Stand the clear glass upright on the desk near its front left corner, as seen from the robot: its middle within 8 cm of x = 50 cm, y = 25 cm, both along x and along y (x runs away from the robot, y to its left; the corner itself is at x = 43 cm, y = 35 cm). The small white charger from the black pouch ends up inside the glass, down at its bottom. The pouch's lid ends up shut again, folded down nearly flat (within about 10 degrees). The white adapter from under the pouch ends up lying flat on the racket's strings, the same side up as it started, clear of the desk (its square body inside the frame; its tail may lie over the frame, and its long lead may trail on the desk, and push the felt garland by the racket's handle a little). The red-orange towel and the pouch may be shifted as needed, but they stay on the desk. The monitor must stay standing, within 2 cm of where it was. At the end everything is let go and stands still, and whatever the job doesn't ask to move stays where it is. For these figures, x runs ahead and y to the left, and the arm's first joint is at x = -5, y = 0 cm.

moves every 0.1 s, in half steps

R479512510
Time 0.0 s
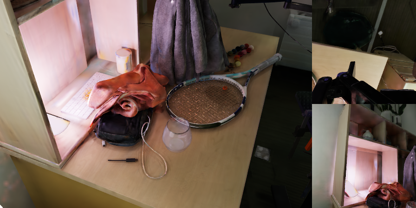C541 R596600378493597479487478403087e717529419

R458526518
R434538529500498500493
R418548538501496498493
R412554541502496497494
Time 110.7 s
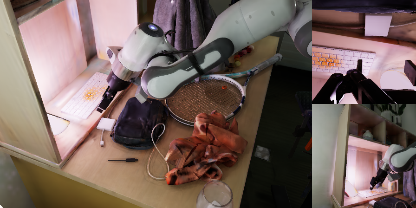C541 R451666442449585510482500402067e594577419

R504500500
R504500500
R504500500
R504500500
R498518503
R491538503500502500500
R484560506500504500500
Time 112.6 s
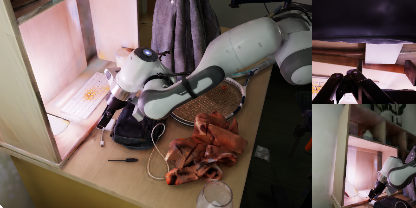C541 R449686442451586510482501402067e591598421

R488518507498506503500
R490520505500506504500
R490516505500506504500
R488510504500506504500
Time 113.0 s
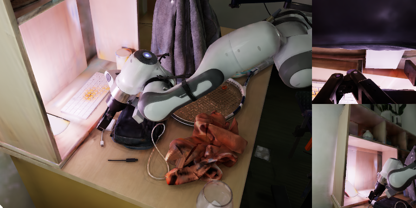C541 R449688442451586510482501402067e591600421

R488504504500506504500
R490502505500506504500
R491502506500506504500
R491502506498506503500
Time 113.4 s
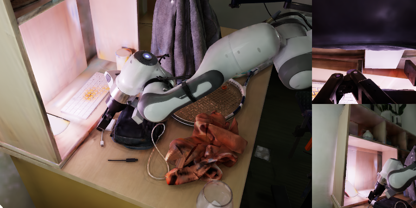C541 R448689442450586510481501402067e591602421

R494502506
R495502504
R496502502
hold
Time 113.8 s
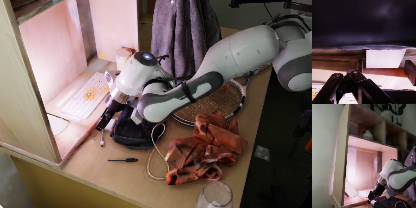C541 R448689443449585511479500402067e591604422

hold
hold
hold
hold
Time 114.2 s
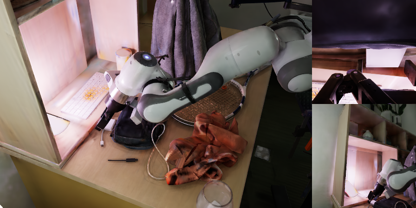C541 R447689443449585511479500402067e591605422

hold
hold
R503500499500500500460
R503500499500500500460
R503500499500500500460
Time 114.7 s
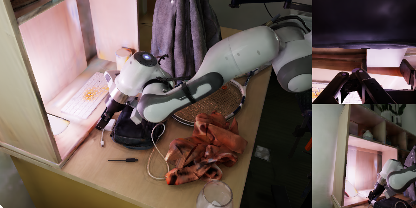C541 R447689443449585511479500402055e591605422

R503500499500500500460
R503500499500500500460
R503500499500500500460
R503500499500500500460
